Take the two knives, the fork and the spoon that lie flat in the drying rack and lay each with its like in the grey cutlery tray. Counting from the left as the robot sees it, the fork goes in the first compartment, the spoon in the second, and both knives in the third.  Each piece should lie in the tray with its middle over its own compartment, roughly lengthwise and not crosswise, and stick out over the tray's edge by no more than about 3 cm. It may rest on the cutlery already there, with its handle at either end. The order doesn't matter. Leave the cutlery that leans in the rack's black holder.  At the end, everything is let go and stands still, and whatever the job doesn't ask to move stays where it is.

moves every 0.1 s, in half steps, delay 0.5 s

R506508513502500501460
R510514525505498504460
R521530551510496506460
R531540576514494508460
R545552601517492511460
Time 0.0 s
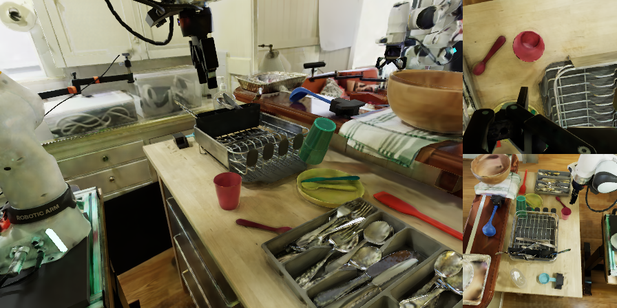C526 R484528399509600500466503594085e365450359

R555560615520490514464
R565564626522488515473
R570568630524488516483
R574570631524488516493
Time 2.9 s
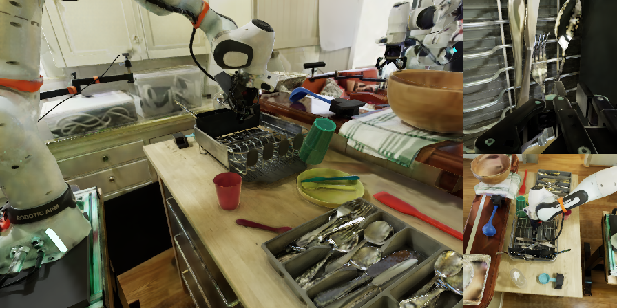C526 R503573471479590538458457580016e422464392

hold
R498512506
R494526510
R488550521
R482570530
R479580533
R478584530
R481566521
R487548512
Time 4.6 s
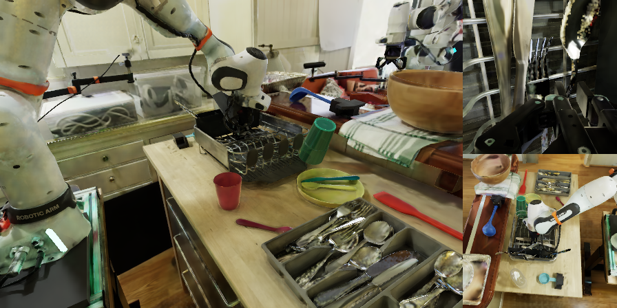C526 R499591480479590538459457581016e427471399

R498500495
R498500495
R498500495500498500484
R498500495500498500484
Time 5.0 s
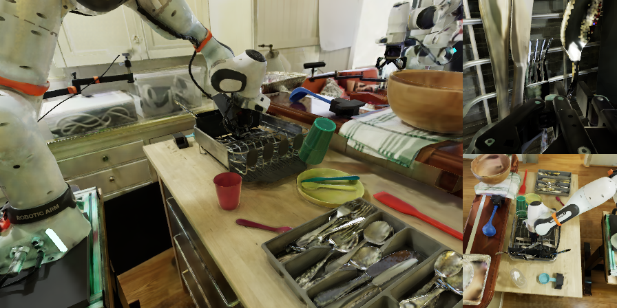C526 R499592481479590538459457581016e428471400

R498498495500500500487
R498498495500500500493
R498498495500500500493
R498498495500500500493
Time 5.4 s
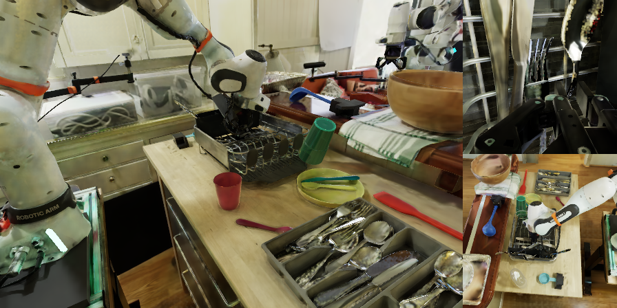C526 R499592481480590538458457580015e428471400

R498498495
R498498495
R498498495
R498498495
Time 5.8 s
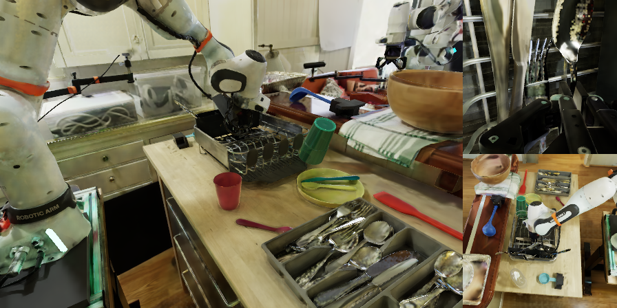C526 R499592481479590538458457579007e428471400

hold
hold
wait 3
R501484496
R506470490
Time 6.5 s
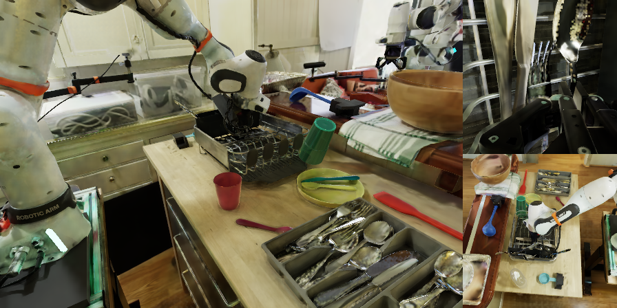C526 R499592480480590538457457579007e427471399

R510448478
R516430470
R520406454
R524390443
R530378428
R535372419
R542384402495500502493
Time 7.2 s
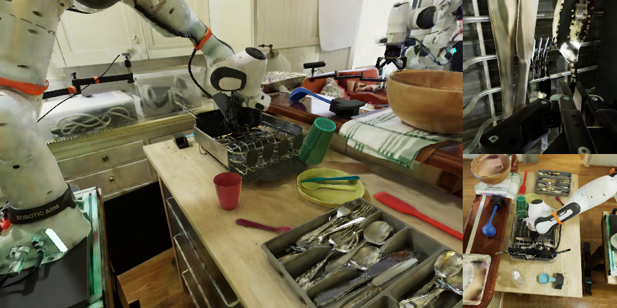C526 R500589479481590539458456579007e426470398

R548398390493500502493
R554426375491502501493
R557450368489500500493
R557470361489500500493
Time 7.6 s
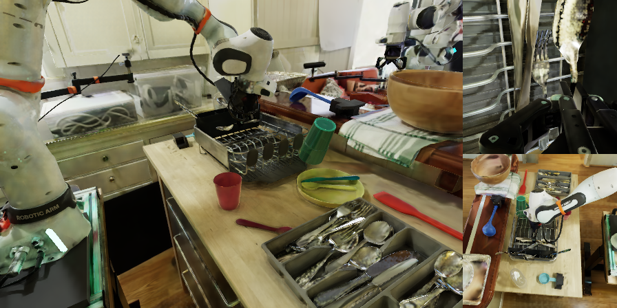C526 R504575471481590540457456579007e423464392

R558480359489500500493
R558486359489500500493
R560488360487498499493
R560492360487498499493
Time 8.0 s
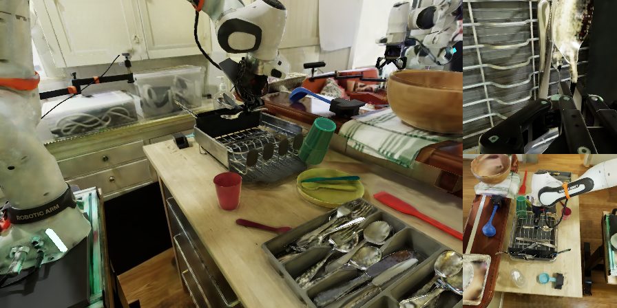C526 R511560455482590539458457580007e419460385

R562496361487498499493
R564504360487500499493
R569512359487500499493
R571522360487500499493
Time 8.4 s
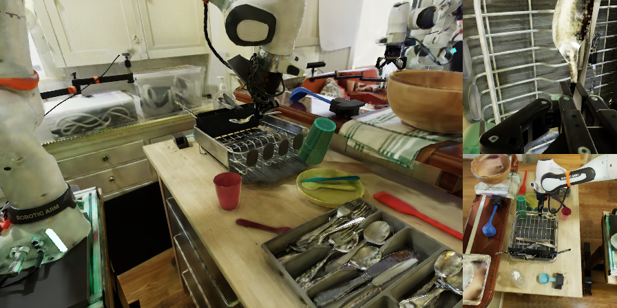C526 R519558433484592536459461582007e419459380

R573530361487500499493
R573536361487498501493
R573540361487498501493
R574540361487498501493
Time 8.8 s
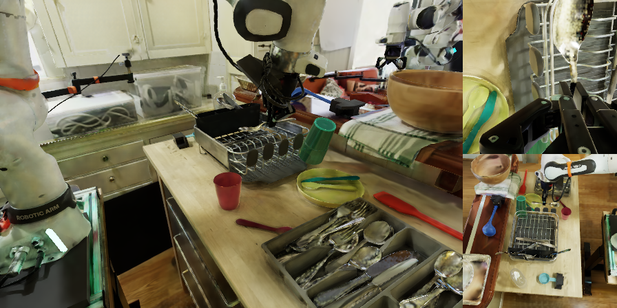C526 R527558409487594532459466584007e422460376

R574540361487498501493
R574540361487500501493
R573542359487500501493
R573548361487500501493
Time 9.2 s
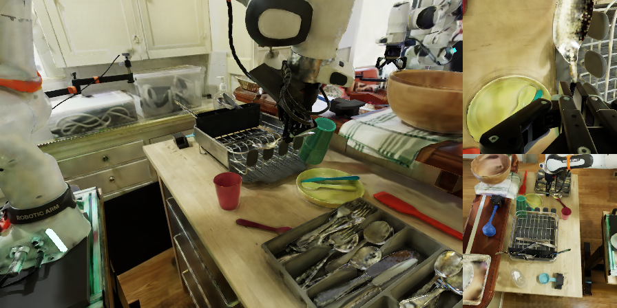C526 R534562388490595529459470586007e427463372

R571554364487498501493
R565562379489498502493
R562568393490496505493
R554574414492496505493
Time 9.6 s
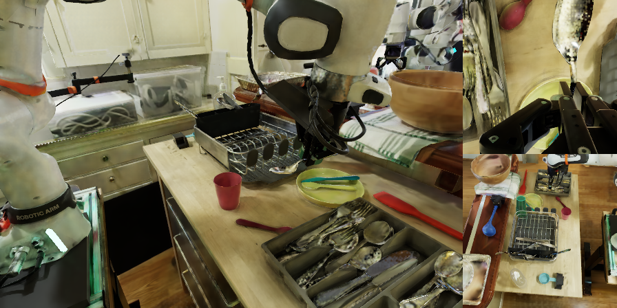C526 R542568367492597525460474588007e434469368

R551576428492496505493
R541566449494496504493
R535554464496496505493
R531532482
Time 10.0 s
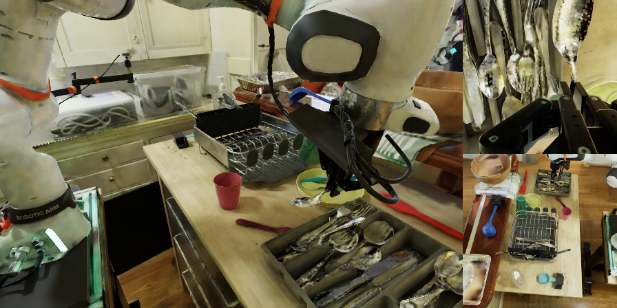C526 R549574350494597522461477589007e441475364

R526516493
R522504500
R516500502
R515500501
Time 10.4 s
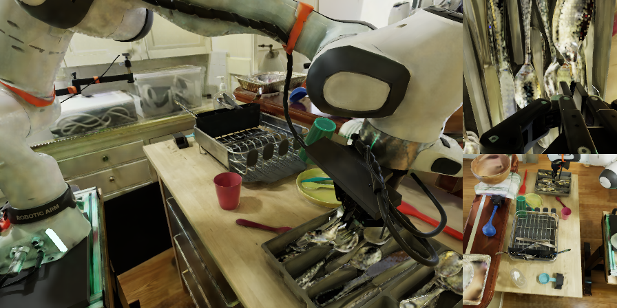C526 R553586339493598520461479590007e448484360

R513502501
R513502499
R514500497
R512496496
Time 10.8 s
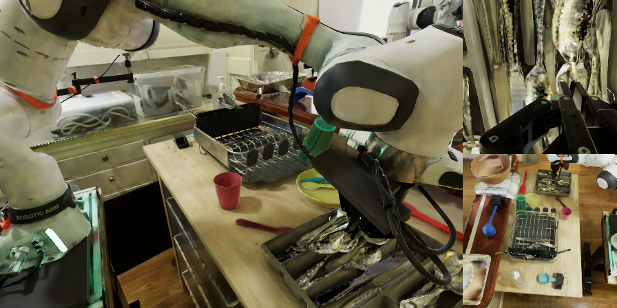C526 R554588337493598519460480590007e450487359

R510492497
R505492498
R500494500
R498496499
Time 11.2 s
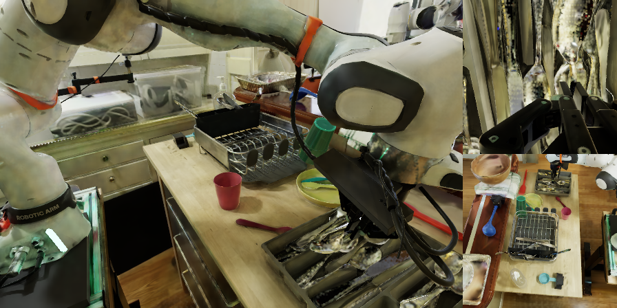C526 R555589338491598520460478589007e451489359

R496500500
R496500500
R496500500
R496500500
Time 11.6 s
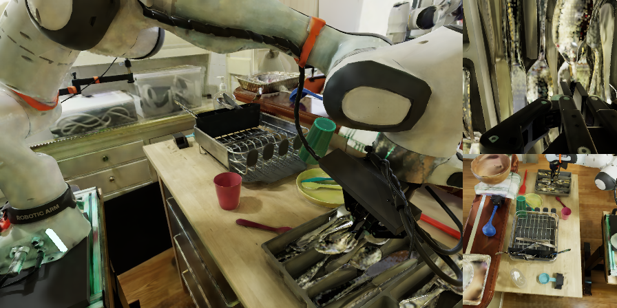C526 R557588338491598519459479589007e452491358

R496500500
R496500500
R495500502
R495500502
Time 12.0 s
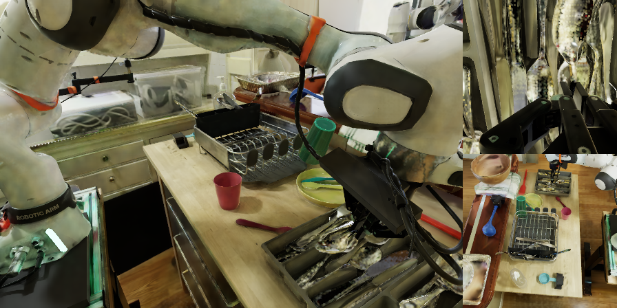C526 R557588338491598519460479589007e452491358

R495512502
R494524504
R496536505
R500546504
R506546502
R508544501
R511538500498500493493
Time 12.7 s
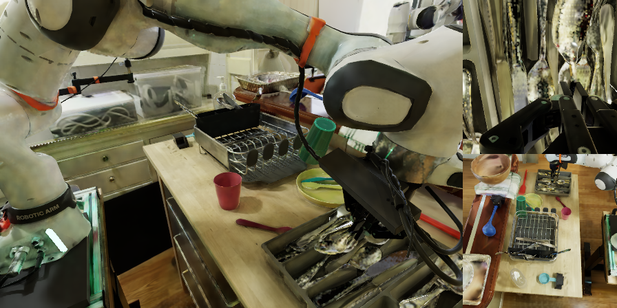C526 R556589337490598519460479589007e452491358

R513534501498500493493
R513524501500500494493
R513516501500500494493
R515510501500498494514
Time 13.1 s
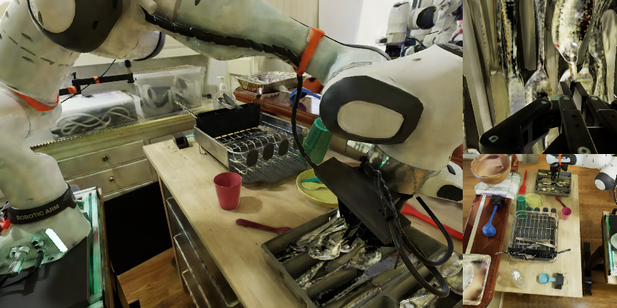C526 R554593338489598519461478589007e452491358

R515508501500498494513
R515508501500498494512
R515508501500498494500
R510508502
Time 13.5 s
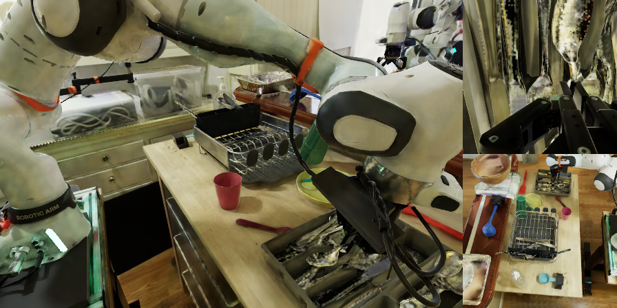C526 R554597338489598519461478590007e453493359

R506508500
R504506501
hold
hold
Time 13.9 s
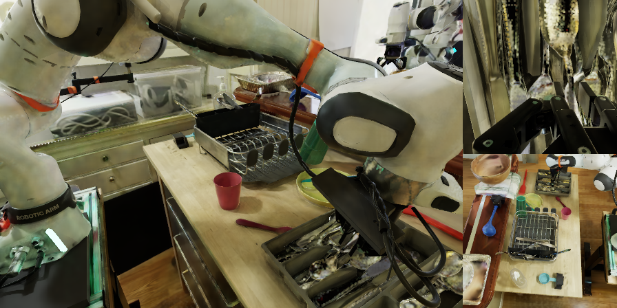C526 R555598338490598518461479590020e453493359

hold
hold
R500482496
R501466492
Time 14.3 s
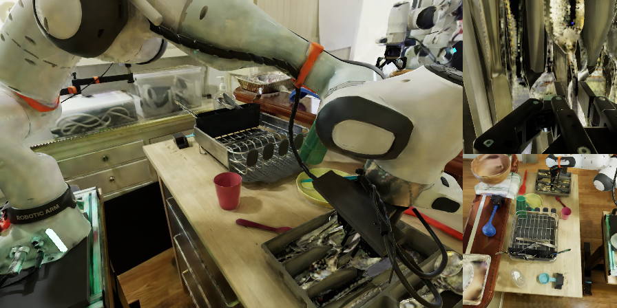C526 R556599338491598518460480589019e453493359

R503434493
R502404494
R487388529
R472386562499500504500
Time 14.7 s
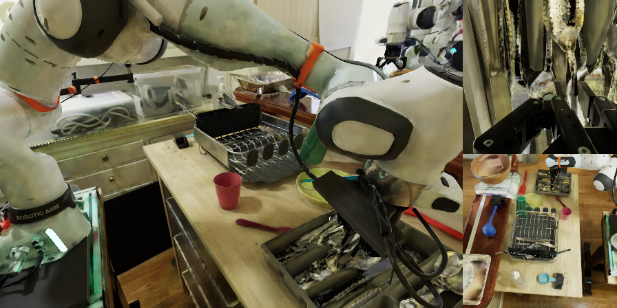C526 R556599338492598519460480589019e453493359

R454402602
R437420632495500507500
R425434647493498508500
R423440646493498506500
R423442640492500503500
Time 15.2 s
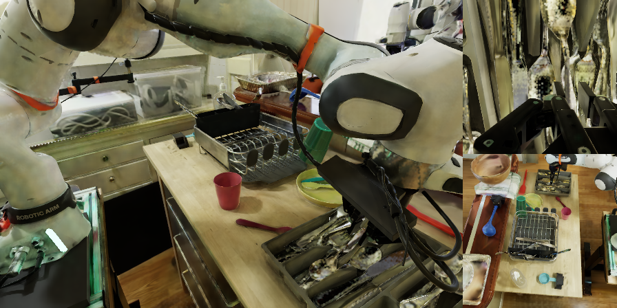C526 R558587340495598519458480589019e451488360

R425442634493500502500
R425442630493502502500
R427442629493502502500
R429442629491502501500
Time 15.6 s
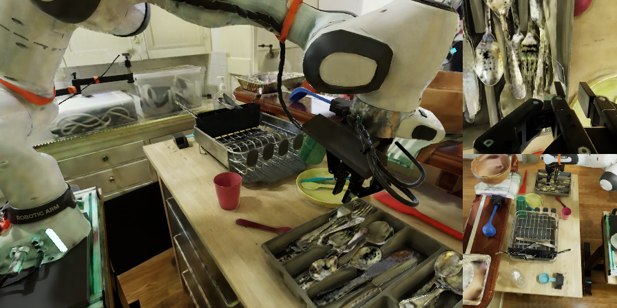C526 R554578359493598519456480588019e445480366

R434444629492500499500
R435450631492500499500
R437458632492500499500
R439468631492502499500
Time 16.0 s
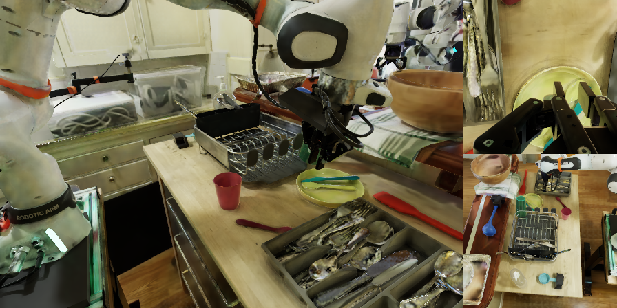C526 R547571382492598519454480587019e437471374

R444476630490502498500
R448486630490502498500
R450494631490502498500
R454504632492502499500
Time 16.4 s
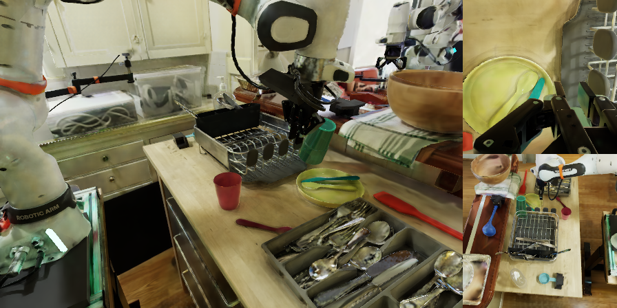C526 R539564404492598518452481586019e430466379

R456512631493502497500
R463520631491502496500
R467526631491502496500
R470536630490502498500
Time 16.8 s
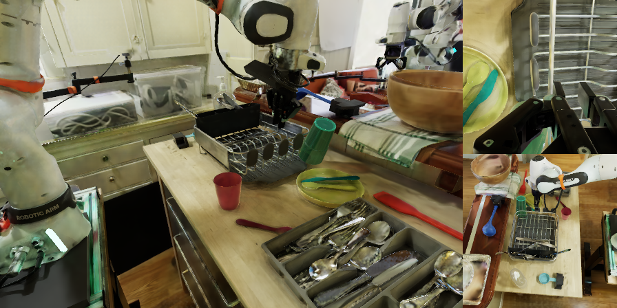C526 R531562427492598516450482585019e426464384

R472542629493502497500
R479548610493502497500
R485552590493504497500
R494546560493504497500
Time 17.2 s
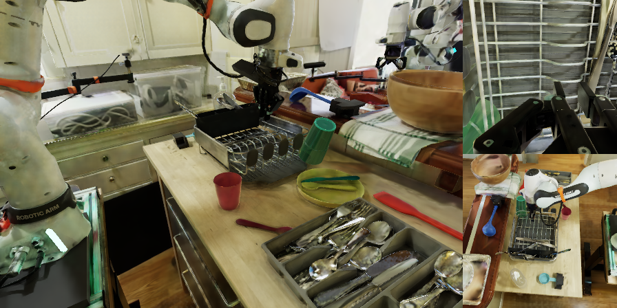C526 R523564450492598515449483584019e424465390

R501536541493506497500
R510518519494506498500
R514504508494506498500
R515494501494504498500
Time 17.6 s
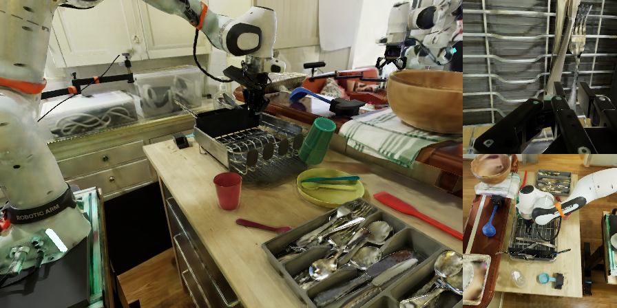C526 R515571471492599514447484583019e425468397

R515492499494504498500
R513492499494504498500
R511494498494504498500
R509496499496504499500
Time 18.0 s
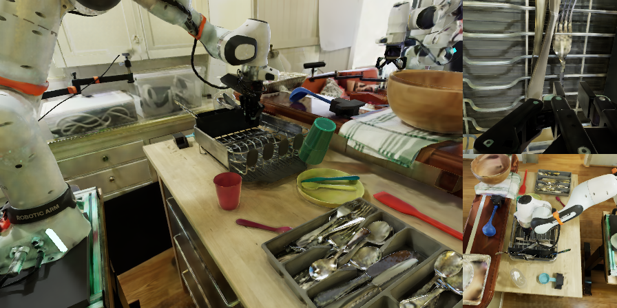C526 R513577476492599513448484584019e427471401

R504498500
hold
hold
hold
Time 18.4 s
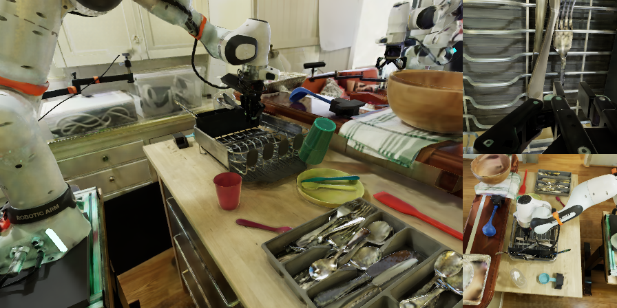C526 R514576476493599513448485584019e427471401

hold
hold
hold
hold
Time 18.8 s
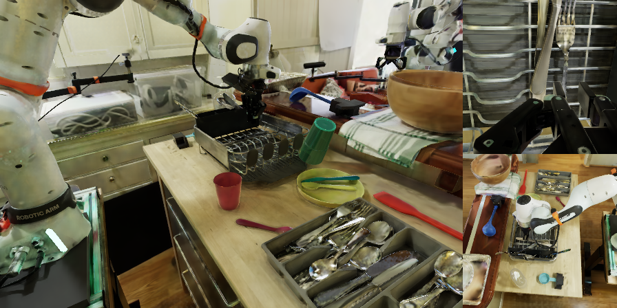C526 R515576476494599512449487585019e427472401

R495516502
R492532505
R488556508
R485576511
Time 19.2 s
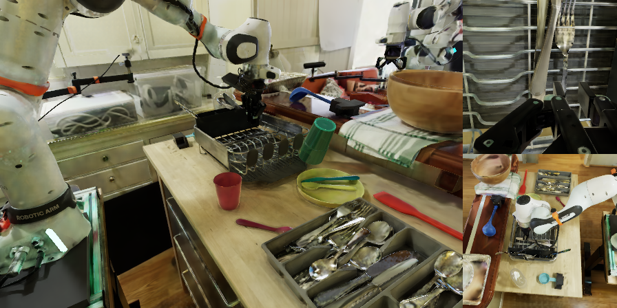C526 R515576476493599512449487585019e428472402

R489574513
R492566510
R496546509
R500532506
R498522506
R498520506
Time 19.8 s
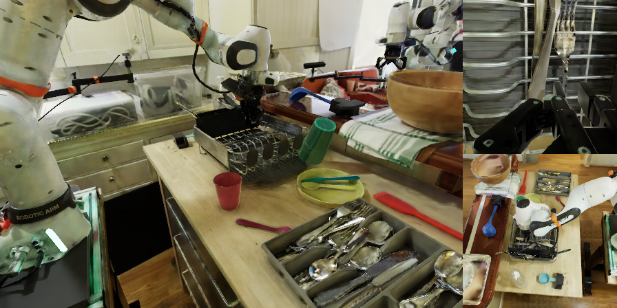C526 R513583477492599511449486585019e429474403

R499516504
R499512504
R499508502
R499504502
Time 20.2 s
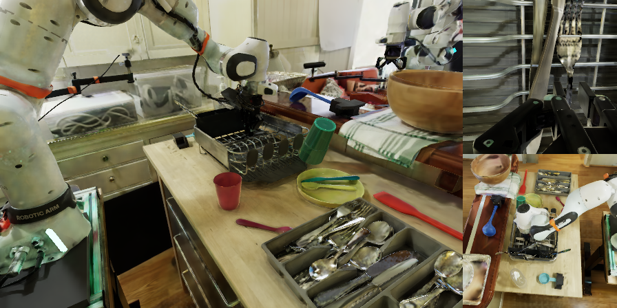C526 R512590478491599510449486585019e431477404

hold
hold
R496502500501502496481
R494500500501500498481
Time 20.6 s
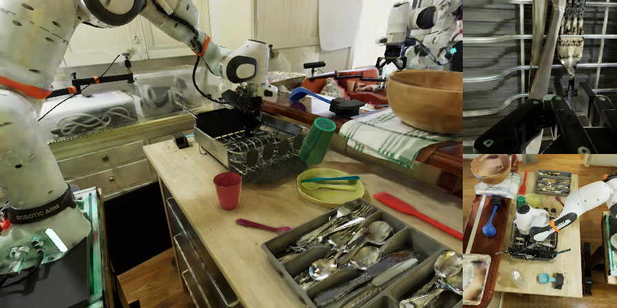C526 R512592478491599511449486585019e431478405

R493500497500500500484
R493498497500500500493
R493498495500500500493
R495498496499500502493
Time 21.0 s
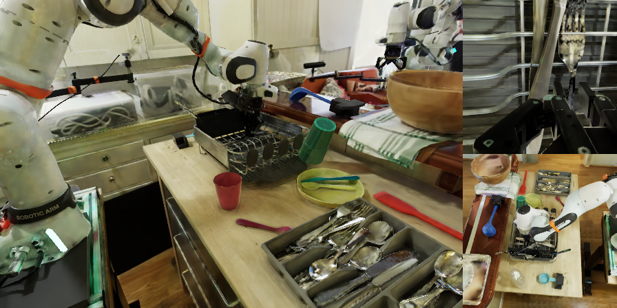C526 R513592479493599511449487585018e431478405

R497498497
hold
hold
hold
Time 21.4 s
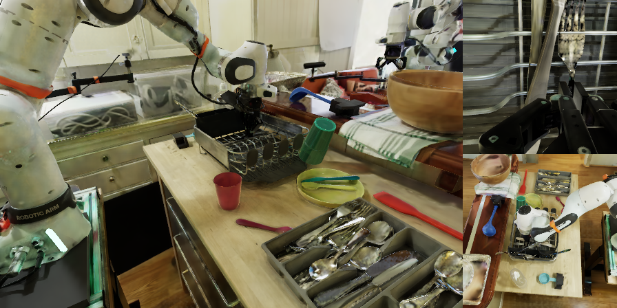C526 R513592479494599512449487585008e431477405

hold
hold
hold
R500482494
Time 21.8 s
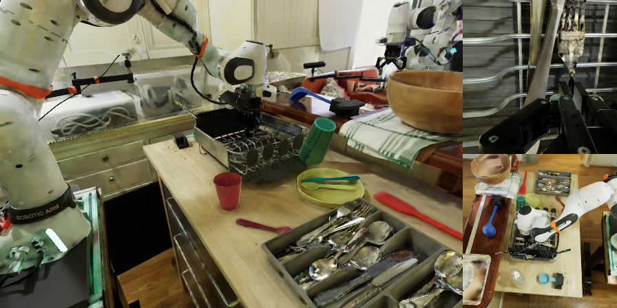C526 R512592479494599512449487585008e430477405

R503466493
R509442486
R518422481
R527398468
R535382458
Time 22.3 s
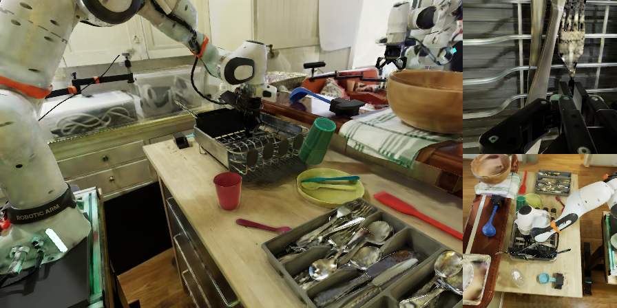C526 R512592478493599512449487585008e430477405

R544372440
R550370425
R553388400501496496493
R553406383500498496493
